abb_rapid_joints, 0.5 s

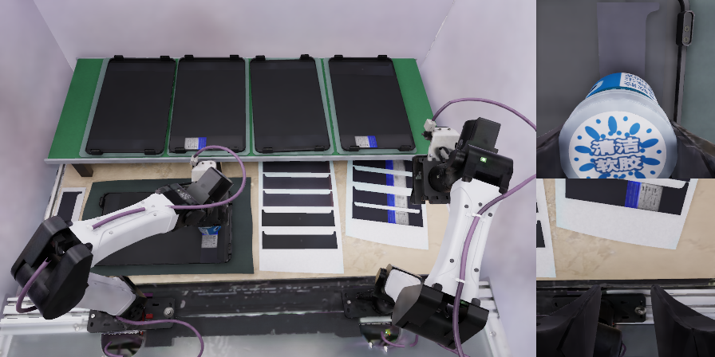R joints -27 61 74 -79 -11 -22, 178 -370 224, 42 -1 -91, -3 -100 0, 40. L joints -46 79 47 -33 -21 -40, 225 126 62, 51 -3 -86, -3 -100 2, 69. Camera -180 19 963, 49 -6 -87, -6 -100 3
T_ROB_R: MoveAbsJ [-26.6,61.1,73.9,-79.2,-10.9,-22.5], vmax, fine, tool0;
T_ROB_R: g_MoveTo 40.2;
T_ROB_L: MoveAbsJ [-46.2,79.4,46.7,-33.1,-20.9,-40.3], vmax, fine, tool0;
T_ROB_L: g_MoveTo 68.7;

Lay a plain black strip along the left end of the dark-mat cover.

T_ROB_R: g_MoveTo 39.7;
T_ROB_L: MoveAbsJ [-46.3,81.2,47.1,-33.4,-20.8,-40.5], vmax, fine, tool0;
T_ROB_L: g_MoveTo 89.3;
